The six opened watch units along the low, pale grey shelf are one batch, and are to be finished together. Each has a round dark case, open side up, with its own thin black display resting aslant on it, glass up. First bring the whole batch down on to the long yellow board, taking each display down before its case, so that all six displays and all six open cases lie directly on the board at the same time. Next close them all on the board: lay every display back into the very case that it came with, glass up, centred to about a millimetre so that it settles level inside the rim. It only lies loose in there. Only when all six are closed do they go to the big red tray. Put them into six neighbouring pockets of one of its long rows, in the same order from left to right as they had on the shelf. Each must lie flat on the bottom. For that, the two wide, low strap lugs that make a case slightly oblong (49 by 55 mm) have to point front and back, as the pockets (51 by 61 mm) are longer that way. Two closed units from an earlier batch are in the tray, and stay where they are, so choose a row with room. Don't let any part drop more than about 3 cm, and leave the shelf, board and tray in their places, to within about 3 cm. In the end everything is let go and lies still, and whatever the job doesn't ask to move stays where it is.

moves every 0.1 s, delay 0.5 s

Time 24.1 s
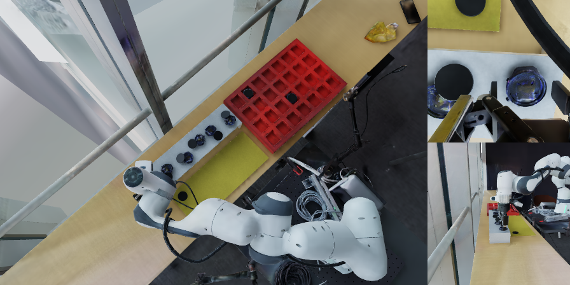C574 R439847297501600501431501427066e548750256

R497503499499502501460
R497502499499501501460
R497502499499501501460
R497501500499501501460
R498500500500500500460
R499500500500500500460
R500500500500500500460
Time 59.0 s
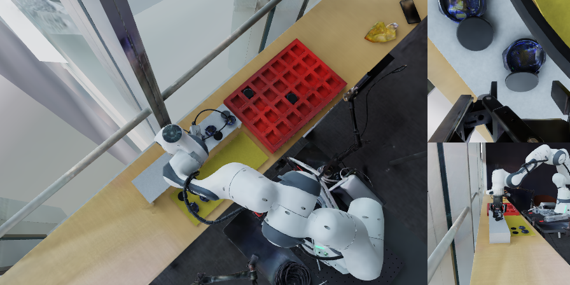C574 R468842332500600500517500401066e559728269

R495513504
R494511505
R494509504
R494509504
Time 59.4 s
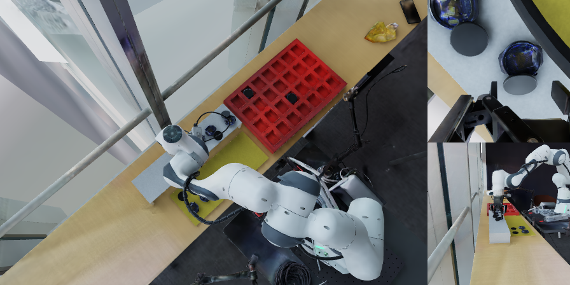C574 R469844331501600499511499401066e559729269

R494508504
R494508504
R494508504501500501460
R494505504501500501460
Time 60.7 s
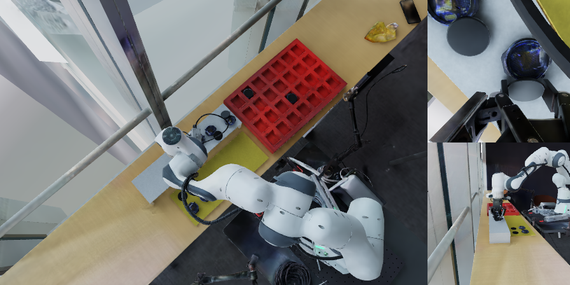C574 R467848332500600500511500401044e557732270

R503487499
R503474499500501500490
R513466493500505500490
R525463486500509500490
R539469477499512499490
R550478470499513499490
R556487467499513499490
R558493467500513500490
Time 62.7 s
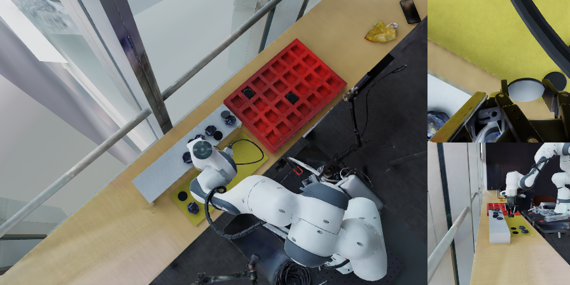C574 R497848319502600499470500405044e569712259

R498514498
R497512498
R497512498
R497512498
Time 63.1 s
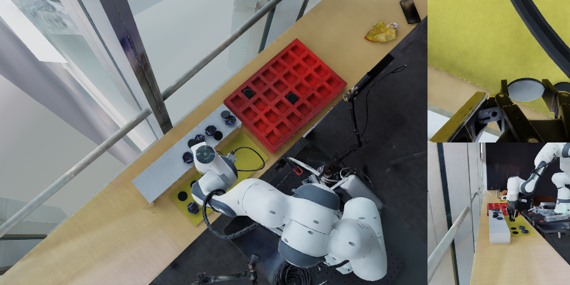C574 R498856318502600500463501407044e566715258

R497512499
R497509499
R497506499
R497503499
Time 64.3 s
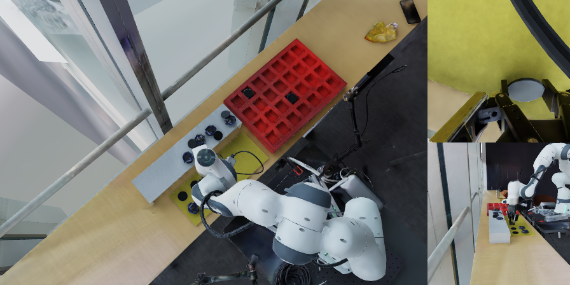C574 R497862317500600500461500408044e563719260

R502500499
hold
hold
hold
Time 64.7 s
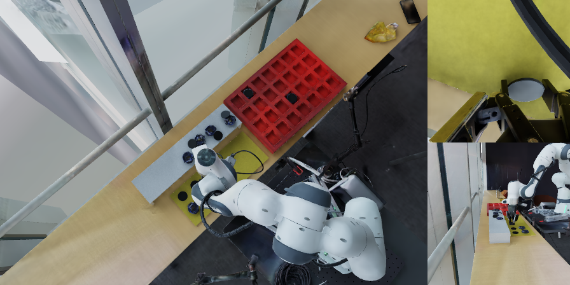C574 R497863318500600500462500407044e563719260

hold
R500498499500500500523
R500498499500500500523
R500498499500500500523
R500497499500500500516
R500485499500502500506
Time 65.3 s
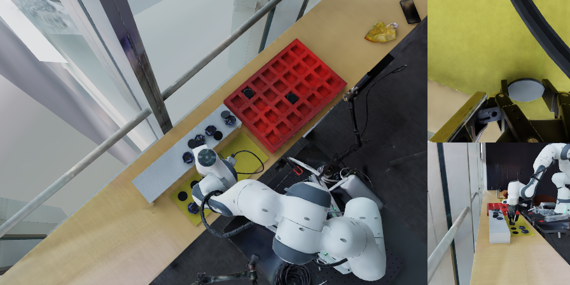C574 R498863317500600500462500407044e563719260

R500473499500504500500
R501460499500512500500
R503451498499519499500
R506448496499524498500
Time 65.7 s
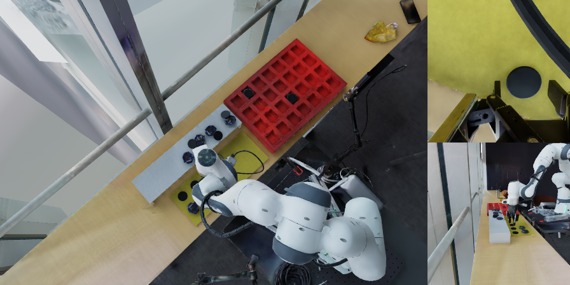C574 R498863317500600500462500407067e563719260

R507447496499526497500
R500453502499527497500
R493459508499528497500
R483472517499528497500
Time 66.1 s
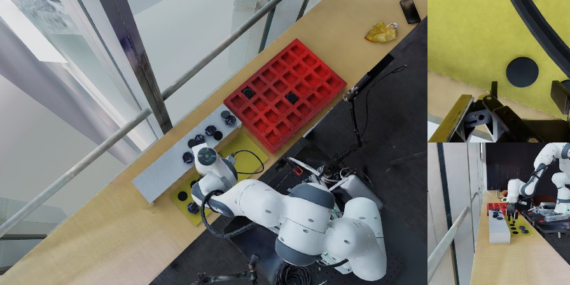C574 R496855318498600501456500410066e566715258

R475481525500528496500
R468491530501528495500
R464501533501527495500
R471507527501520495500
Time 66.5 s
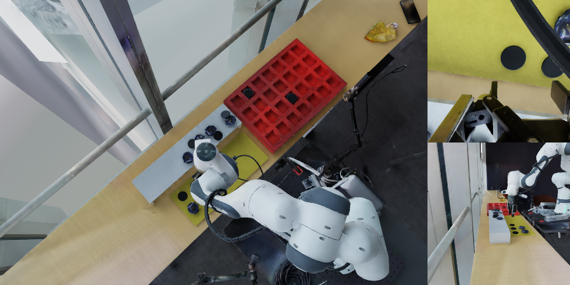C574 R494841318497600499435497424066e571710255

R473513525501518495500
R476515522501517496500
R477515520501517496500
R480513517501515496500
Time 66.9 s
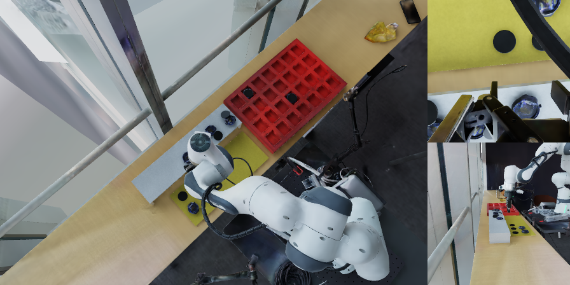C574 R487834324496600498417496444066e569712256

R484514513501510496500
R489514509501507497500
R492515507500505497500
R494515505500504497500
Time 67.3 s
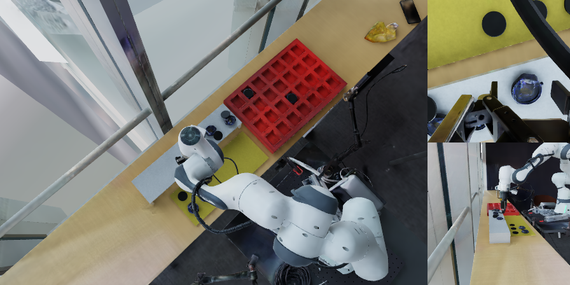C574 R481837329497600499410497457066e564718258

R494514505500503497500
R494514504500503497500
R494513503500503498500
R495510502499503498500
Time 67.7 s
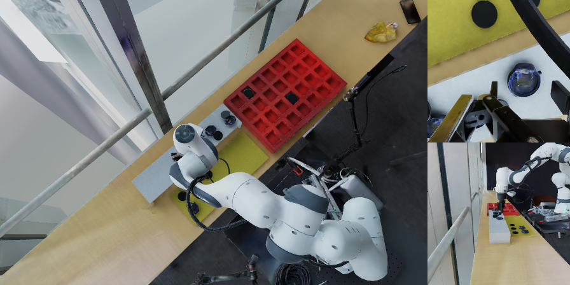C574 R478840332498600500407498463066e560723259

R495508502499503498500
R495506502500502498500
R495505502500502498500
R496505501500502498500
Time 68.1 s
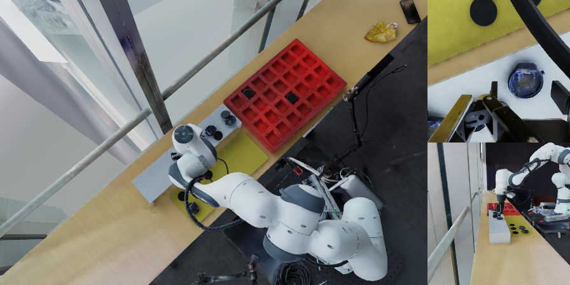C574 R478842333498600500407499464066e559725259

R496505501500502498500
R497505501500502498500
R498504502
R500502502
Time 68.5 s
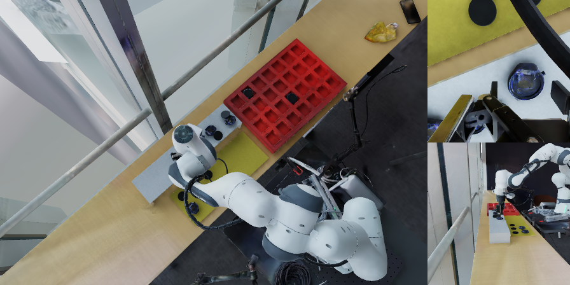C574 R477843333498600500407498464066e558726260

R501500501
R501498500
R501498500
R501498499
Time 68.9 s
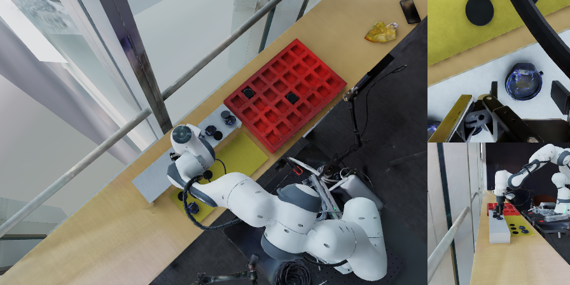C574 R476844333499600500406499465066e557727260

R502498500
R502498500
R502498500
R502498499
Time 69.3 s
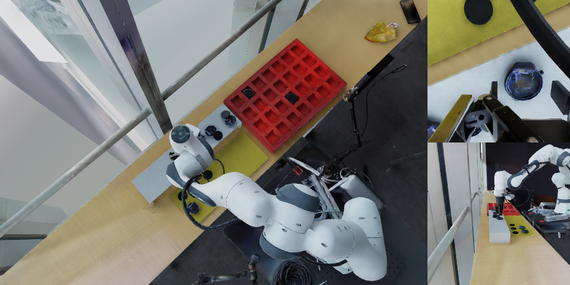C574 R476845333500600500406500466066e557728260

R502498499
R502498499
R500502498499504500500
R499506498499508500500
R499509498499507500500
R498511499500505500500
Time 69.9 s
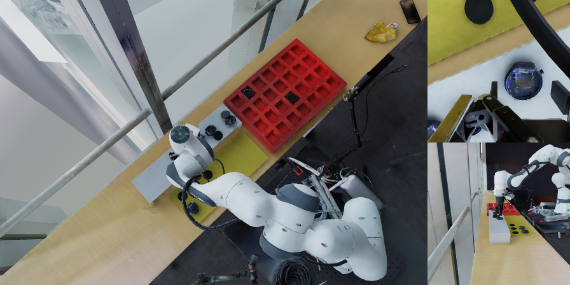C574 R476844333500600500406500465066e557728260

R497512500
R497512500
R497510501
R496508501
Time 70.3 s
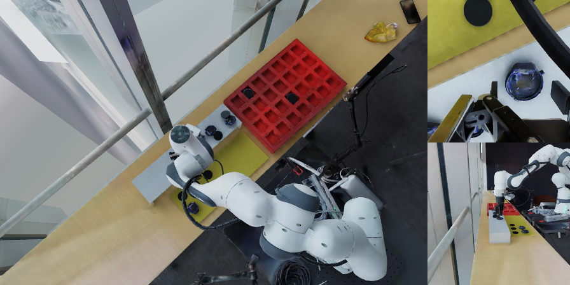C574 R476845333501600500405501470066e557728260

R496507501
R495507501
R495507501
R495506502
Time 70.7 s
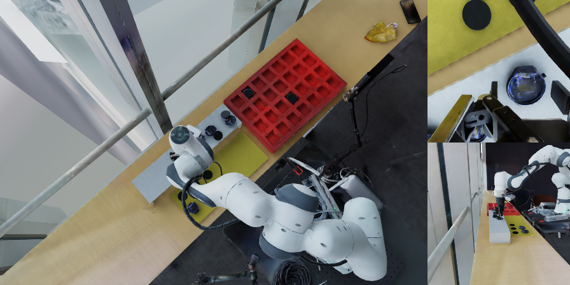C574 R477846333502600500404501472066e557729260

R495505502500500502460
R496503502500500502460
R497501502500500501460
R498499501500499501460
R499499501500499501460
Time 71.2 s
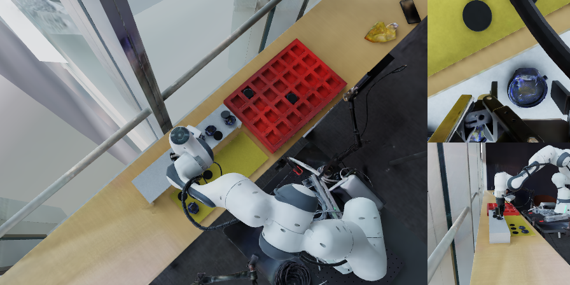C574 R477847332502600500404502472066e556730260

R500499500500499500460
R501499500500499500460
hold
hold
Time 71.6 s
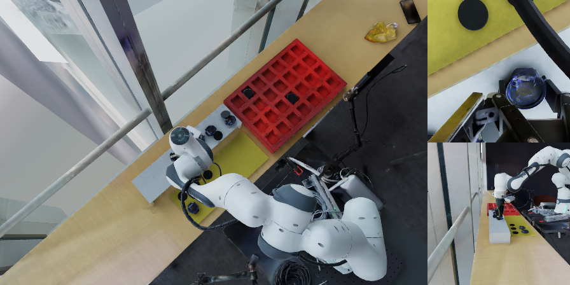C574 R476848333501600500404501473049e556731260

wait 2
R501487499
R502474499500499500490
R510466492500495500490
R520460485500492499490
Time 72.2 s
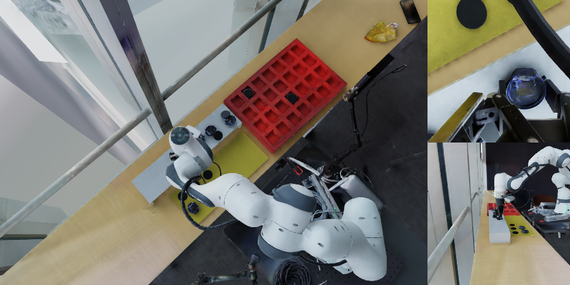C574 R476848333500600500404500473049e556731260

R534467474499489498490
R545476465499489497490
R551487460499488497490
R553495460499488498490
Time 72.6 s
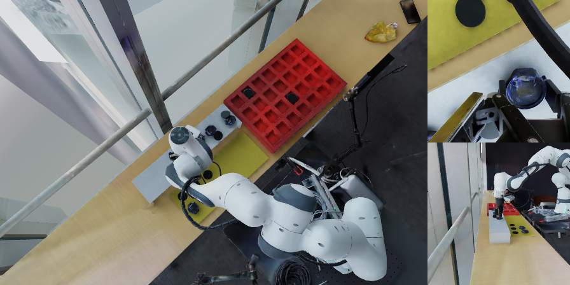C574 R474845334499600501404499471049e557729260

R553504461500487499490
R553510462500487499490
R551512465500488499490
R548516466500488499490
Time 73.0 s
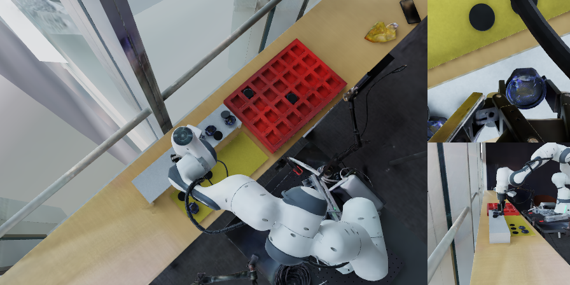C574 R480838328499600500408499461049e562721257

R544520467500487499490
R540522468499487500490
R536524471499488500490
R531523475499490501490
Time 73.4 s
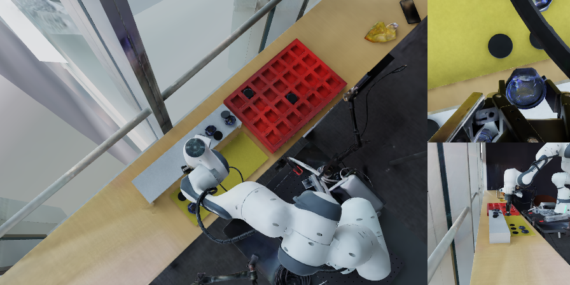C574 R491842319500600500413500450049e567714252

R525520479499491501490
R521516483499493501490
R517512487499495501490
R513510491499497501490
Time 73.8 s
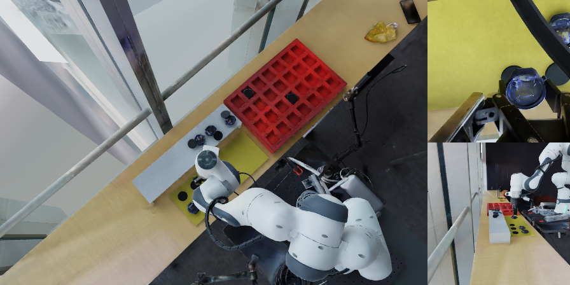C574 R502850311501600501420502440049e570711251

R509509494
R507509496
R506509498
R506510499
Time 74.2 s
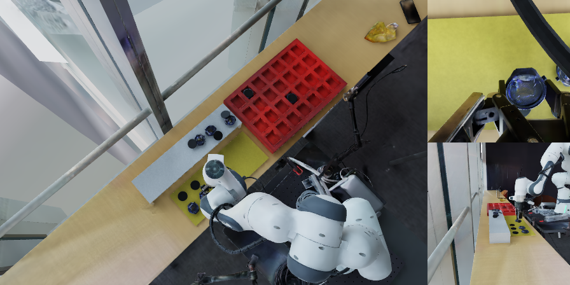C574 R507857306501600501426502433049e569711250

R506511499
R506511499
R505508499
R504505500
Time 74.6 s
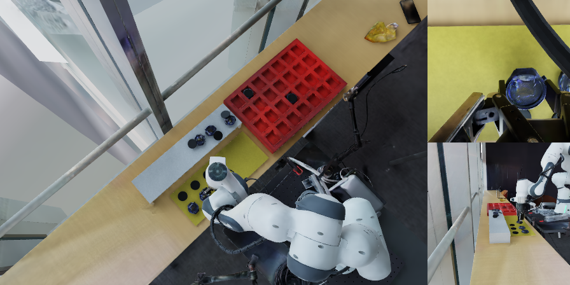C574 R508860304501600500427501432049e569711251

R504502500
R503501500
R503501500
R503501500
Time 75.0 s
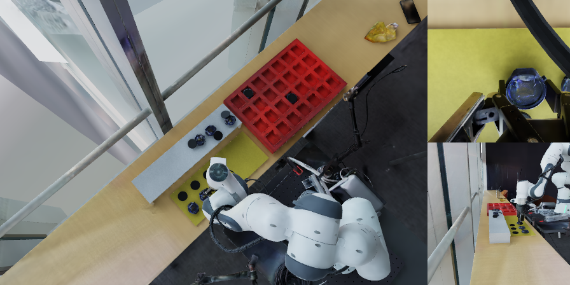C574 R509862304501600500427501432049e568712251

R503501500
R503501500
R502501500
hold
hold
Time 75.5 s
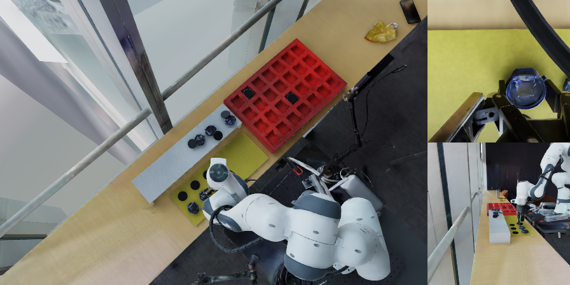C574 R509863304501600500427501432049e568713251

hold
R500499500499500500517
R500499500499500500517
R500499500499500500517
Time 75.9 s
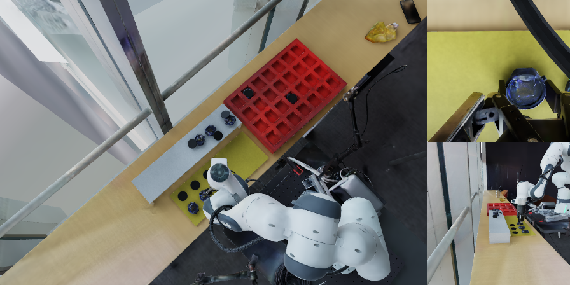C574 R510863304501600500427501432049e568713251

R500499499500500500511
R499499498
R499499498
hold
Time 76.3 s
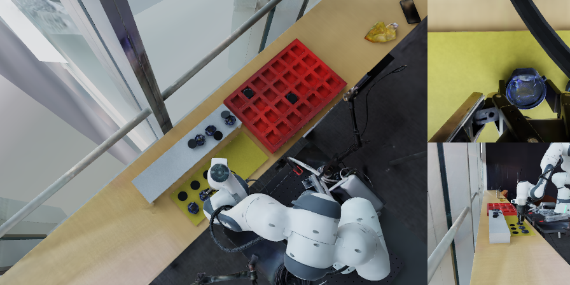C574 R510863304501600500427501432055e568713251

hold
hold
hold
hold
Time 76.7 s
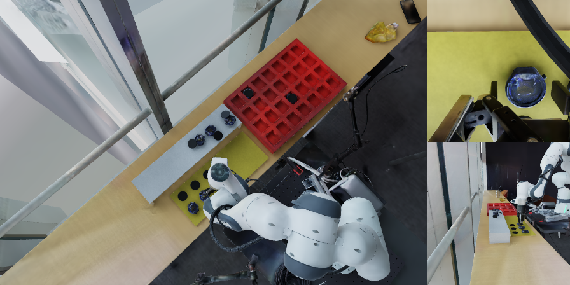C574 R510863304501600500427501432066e568713251

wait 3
R500493501
R500487501
R497477506500495500500
R496469511499490500500
R495465515499483499500
R493465519499477498500
R491466522499474498500
R490469524499472498500
R490472526499471498500
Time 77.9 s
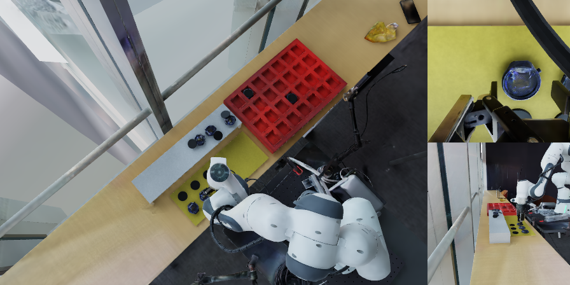C574 R508859305499600501429500430066e570711251

R489474528499471498500
R488477529499471497500
R486479530499471497500
R483483531500471498500
